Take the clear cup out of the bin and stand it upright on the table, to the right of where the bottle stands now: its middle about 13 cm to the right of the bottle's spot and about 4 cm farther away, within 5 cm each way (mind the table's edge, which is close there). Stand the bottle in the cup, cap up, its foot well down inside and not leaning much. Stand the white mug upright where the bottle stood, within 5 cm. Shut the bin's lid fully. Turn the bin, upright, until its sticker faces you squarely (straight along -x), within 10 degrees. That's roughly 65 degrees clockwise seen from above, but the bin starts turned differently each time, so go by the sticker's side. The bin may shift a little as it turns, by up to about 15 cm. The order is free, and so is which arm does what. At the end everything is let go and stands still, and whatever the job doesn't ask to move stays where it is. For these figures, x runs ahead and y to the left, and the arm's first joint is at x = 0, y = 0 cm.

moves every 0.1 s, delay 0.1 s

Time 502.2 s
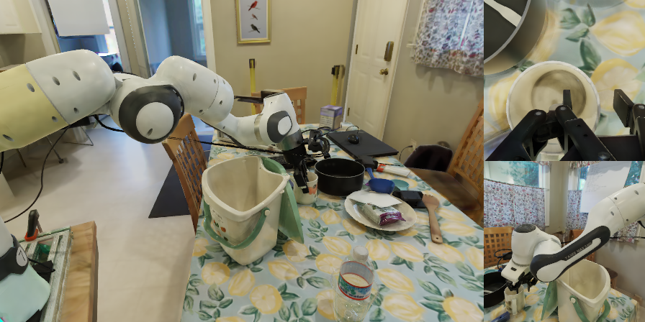C526 R553631456533594494476502403044e446531386

R499500498498498501500
R499500498498498501500
hold
R498500500
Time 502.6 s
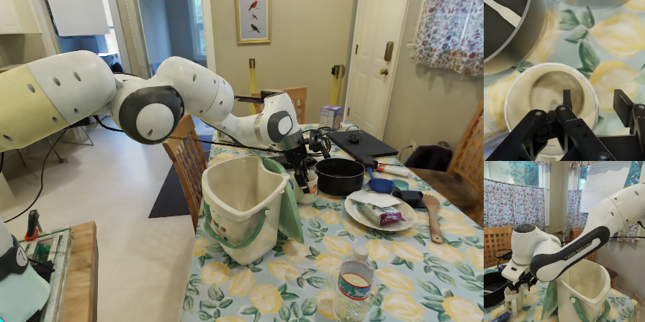C526 R553631455532594493478500403044e446531386

R498500501
R498500502
R498500501
hold
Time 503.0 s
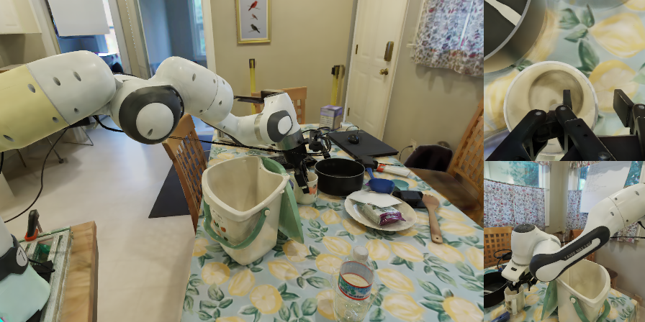C526 R552631455532595493478500402044e446531386

hold
hold
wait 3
R500500500500500500460
R500500500500500500460
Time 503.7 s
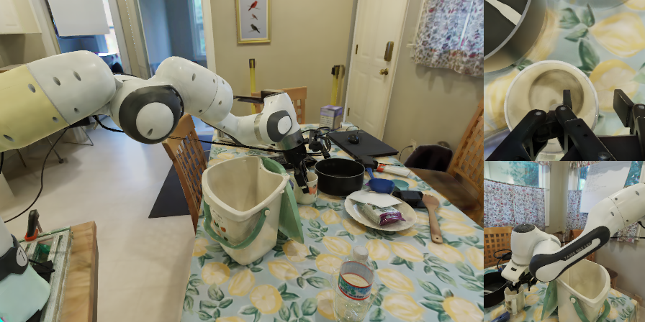C526 R552631455532594493478500402041e446531386

R500499500500500500460
R500499500500500500469
R500499500500500500478
R500499500500500500487
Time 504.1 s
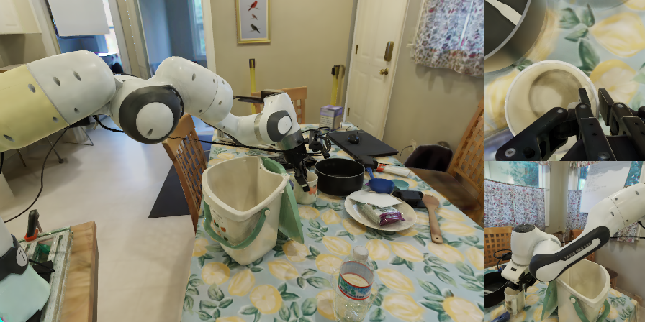C526 R552631455532594493478500402008e446531386

R500488499500500500492
R500477498500500500492
R500459493500500500492
R501442487
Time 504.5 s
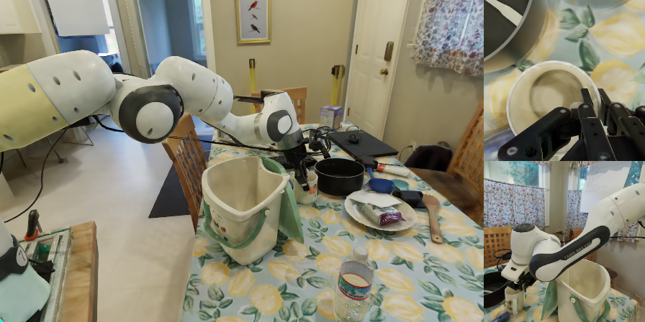C526 R553629455532594493478500402008e446529386

R499448486
R497462488
R493479491
R491491495
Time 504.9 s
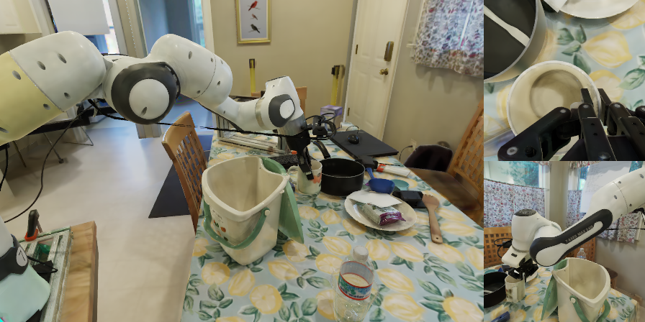C526 R555617453533594493477500403008e446521384

R492495497
R495494498
R497492499
R499492500
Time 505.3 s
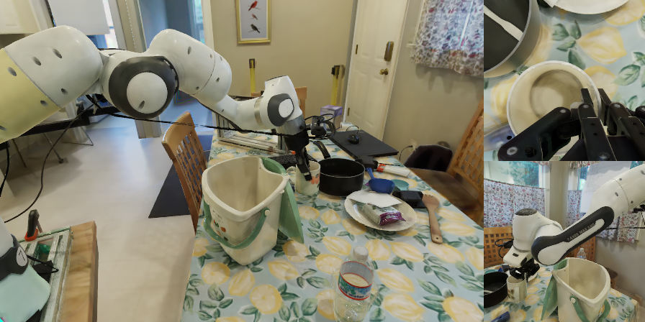C526 R553617452532594492478499403008e446518384

R500494501
R500498501
hold
R501503501
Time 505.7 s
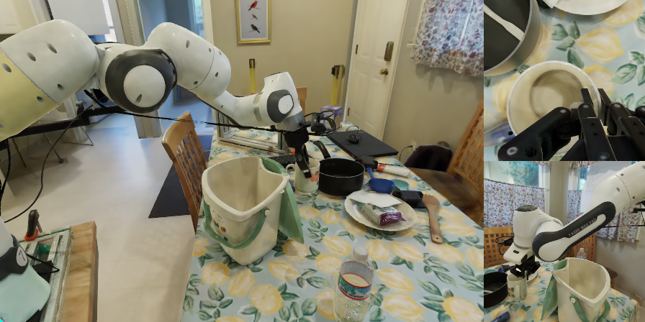C526 R552615452531595492478499403008e445516383

R502503501
R502502501
R503501501
R502501501
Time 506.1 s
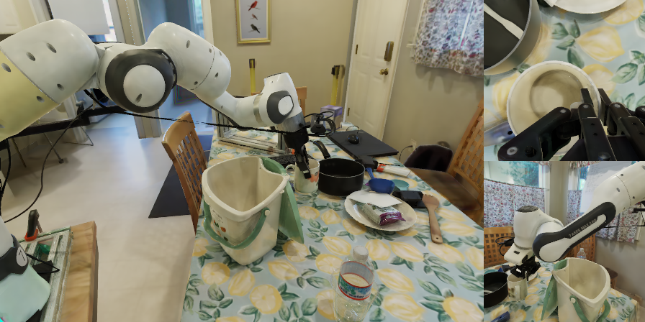C526 R552615452532595493478500402008e446514382

R502501501
R502501501
R502501501
R504491492
R506481484
R509464468
R508449455500499501492
R504440445
R499437440499498502492
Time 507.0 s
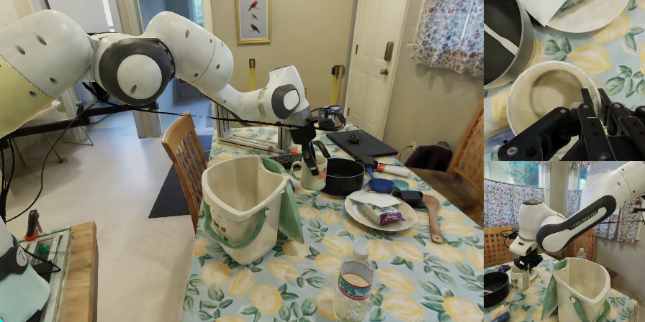C526 R559605442533594494479501402008e446507377

R491440438499498502492
R486444438500498502492
R481448436500498502492
R478451434500498503492
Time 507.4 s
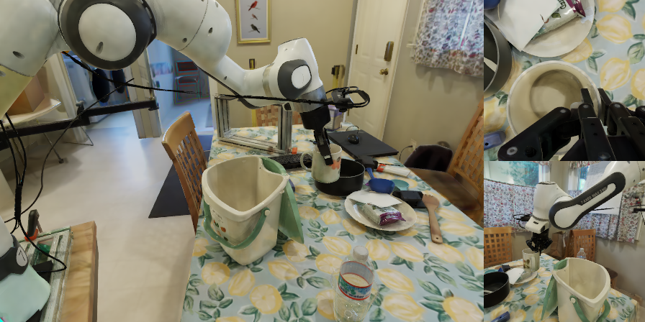C526 R561588425534594494481500402008e443492367

R476458439500498502492
R474465446
R474471452501498502492
R476480467
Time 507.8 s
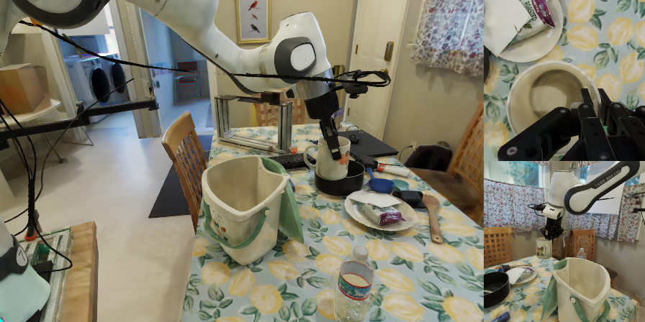C526 R559576407533594494483499401008e438479358

R477482467
R477482465
R477481460501499501492
R480483466
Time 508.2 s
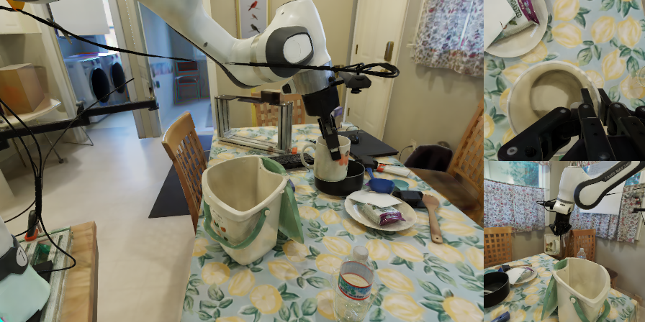C526 R555572398532595494484499401008e432472353

R477484464
R474485464501499500492
R471485460
R475487467
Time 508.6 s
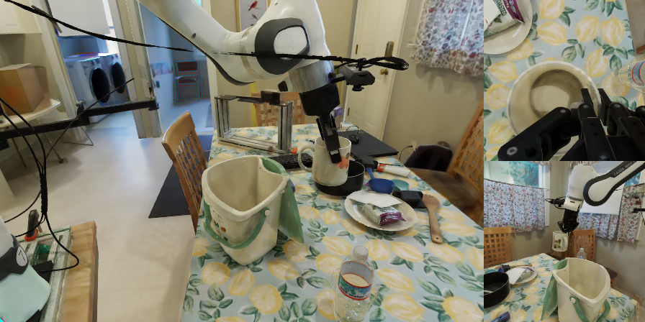C526 R550569387532594494486499401008e427467349

R473489466
R471491465501499500492
R468493461
R473493468
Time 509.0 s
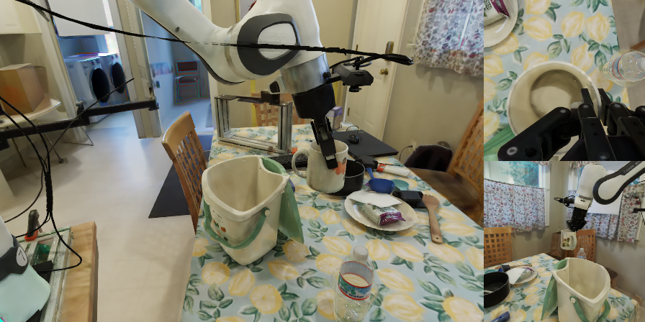C526 R545568377532595495487499401008e420462345

R472496467502500500492
R471500466502499500492
R469504462
R474502468
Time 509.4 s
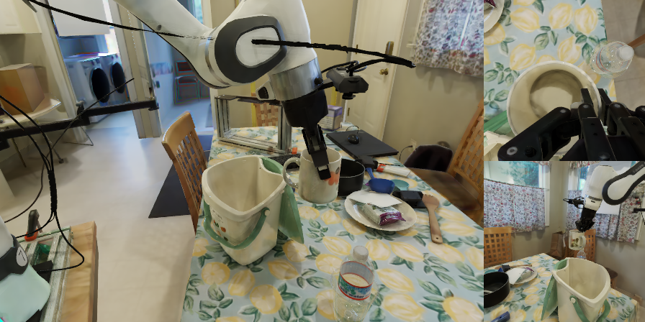C526 R538569367532595496489499401008e414459342

R476509470
R477515472501500499492
R476522471
R480517476
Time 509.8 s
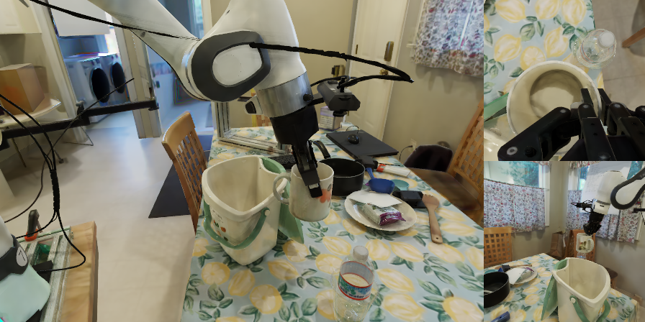C526 R532574359532595496490499400008e411457340

R483521479
R486525482
R487531482
R492526485
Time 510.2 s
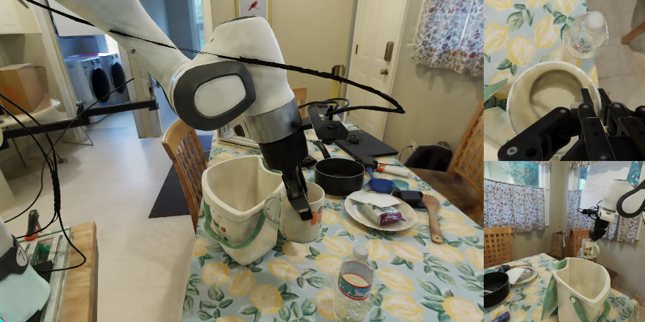C526 R527583353532595497490500401008e412458339

R495532486
R498536488
R499542489
R500535492e525513492
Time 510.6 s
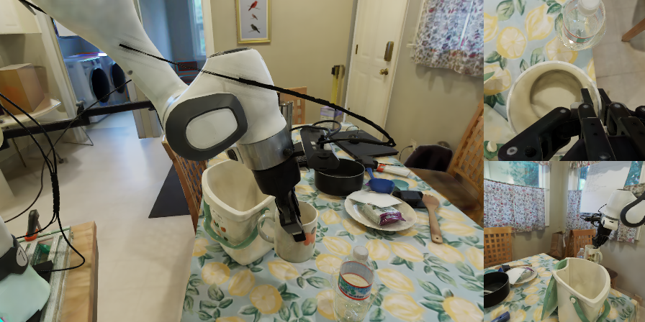C526 R524593350532595497492500400008e417460338

R502537495e528516494
R504538497
R505542497501503499492
R507534497
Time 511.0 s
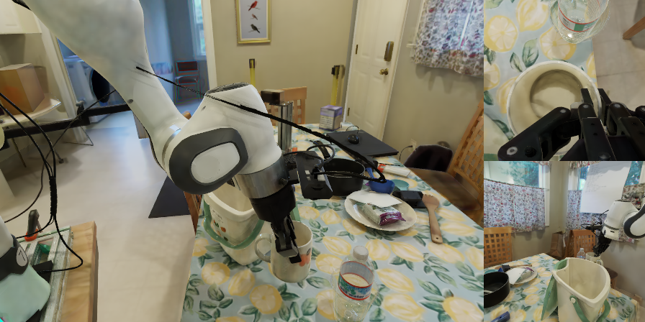C526 R522605348532595498492500400008e424464337

R509537498
R511537499
R511538500
R511536500
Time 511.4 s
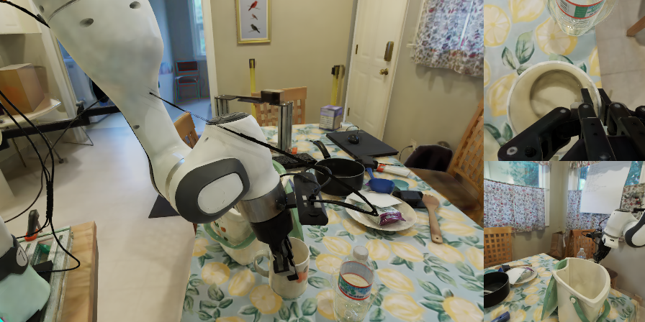C526 R521616348531595498492501400008e432470339

R511526500
R511521499
R511516498
R510514498
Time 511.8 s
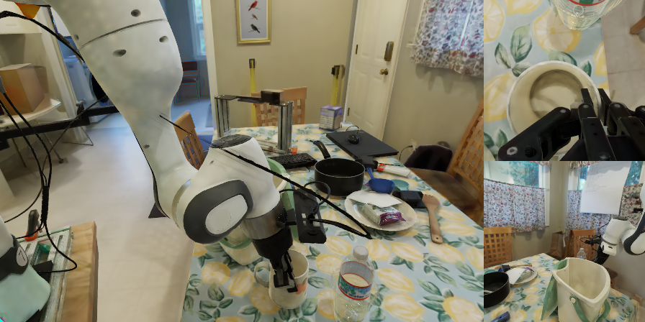C526 R522624349531595498492501400008e438475342

R509513498
R509512498
R508511498
R508510498
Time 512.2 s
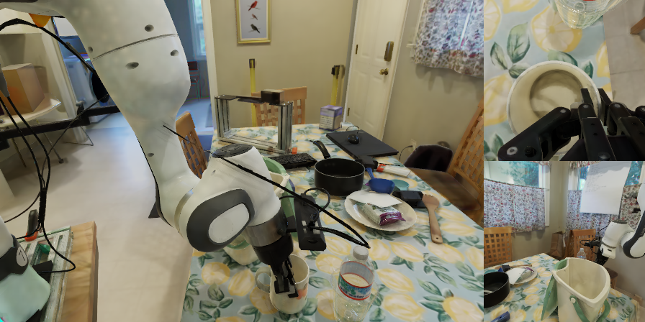C526 R522627349531595498492501400008e440478343

R508510498
R508508498
R508505498
R508502498
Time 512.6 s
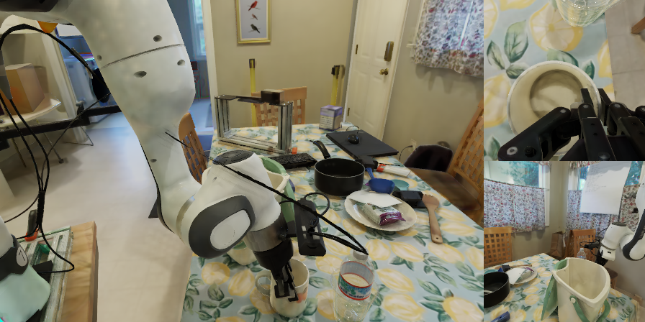C526 R522630349531595498492501400008e442480344

R508500498
R507500498
R506500498
R503501499
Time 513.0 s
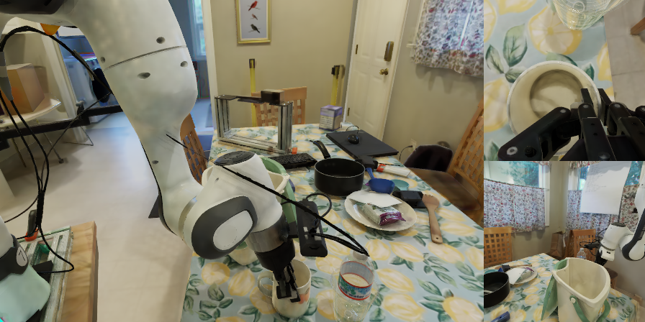C526 R524630348532595497490501400008e442480345

hold
hold
hold
hold
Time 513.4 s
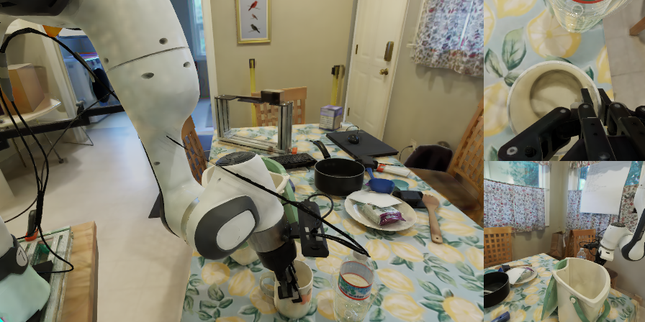C526 R524630348532595497489500401008e443481345

R500499500500500500540
R500499500500500500540
R499499500500500501540
R497500499499500501540
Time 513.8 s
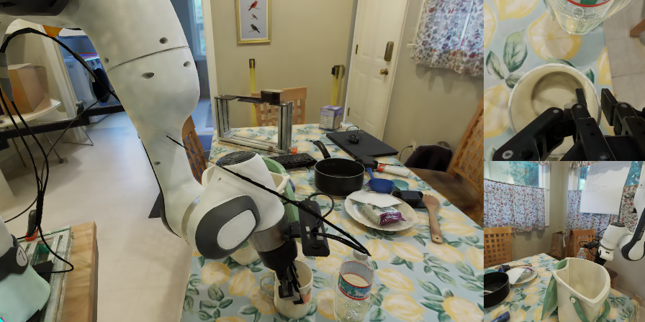C526 R525630348533594497490501401028e442481345

R496487499499500501540
R496474499499500501540
R496450499499500501538
R493431499500500502530
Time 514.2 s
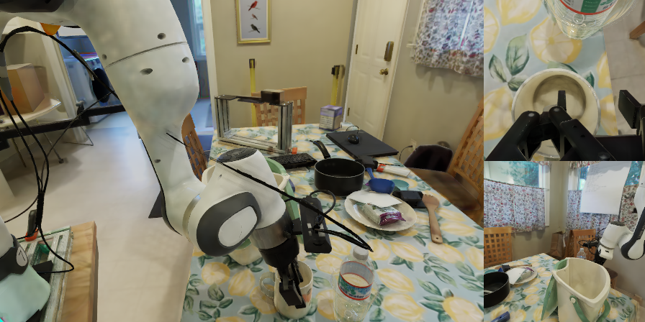C526 R527626349534594497489501401063e439477343

R489418500499499502520
R485411500499499502511
R480414509499499503500
R476420520499498504500
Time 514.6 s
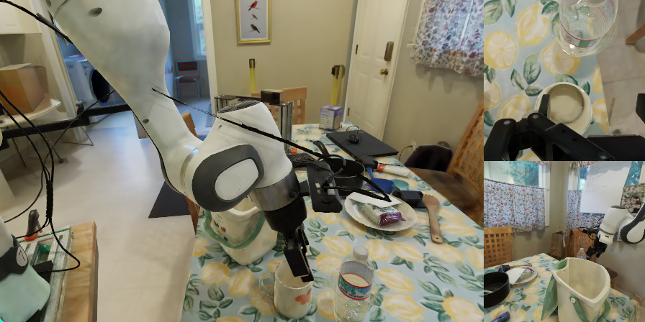C526 R529601350535594497488502401083e426466338

R473432536498501502500
R472441547498505499500
R472460549498509497500
R474474548498511497500
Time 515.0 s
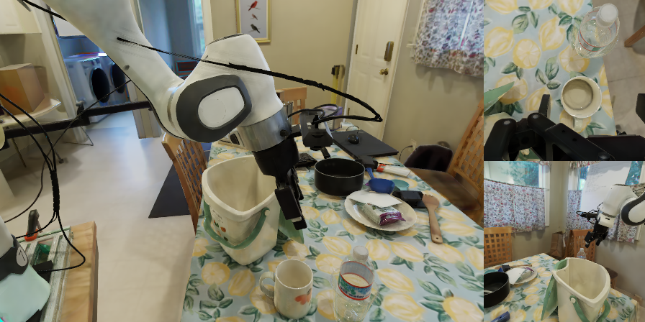C526 R525581364537593495485501401083e412458340

R477485544498512497500
R483492530498510498500
R486496530498509498500
R488497532498509497500
